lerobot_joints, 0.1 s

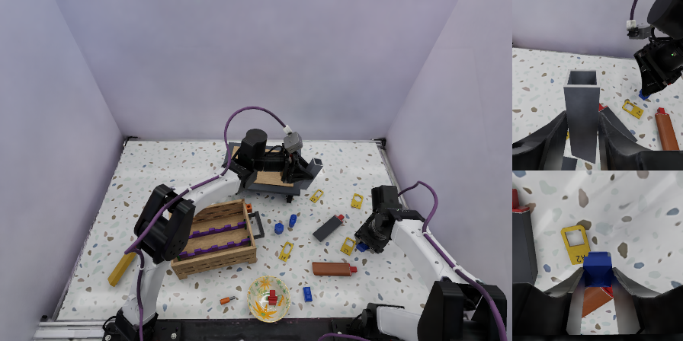R joints -5 72 44 -42 11 39, 237 -336 73, 30 -22 -93, -71 -70 -6, 28. L joints -37 126 99 19 50 2, 399 -159 229, 4 -100 -9, -100 -5 6, 28. Camera -110 21 871, 62 -2 -78, -2 -100 2
{"right_j1.pos": -5.0, "right_j2.pos": 72.1, "right_j3.pos": 43.8, "right_j4.pos": -42.4, "right_j5.pos": 11.4, "right_j6.pos": 39.0, "right_grip.pos": 32, "left_j1.pos": -37.4, "left_j2.pos": 125.5, "left_j3.pos": 98.9, "left_j4.pos": 19.2, "left_j5.pos": 50.3, "left_j6.pos": 2.5, "left_grip.pos": 33}

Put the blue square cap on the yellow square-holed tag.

{"right_j1.pos": -2.2, "right_j2.pos": 80.7, "right_j3.pos": 47.1, "right_j4.pos": -34.2, "right_j5.pos": 8.6, "right_j6.pos": 31.8, "right_grip.pos": 0, "left_j1.pos": -37.4, "left_j2.pos": 125.5, "left_j3.pos": 98.9, "left_j4.pos": 19.2, "left_j5.pos": 50.3, "left_j6.pos": 2.5, "left_grip.pos": 0}
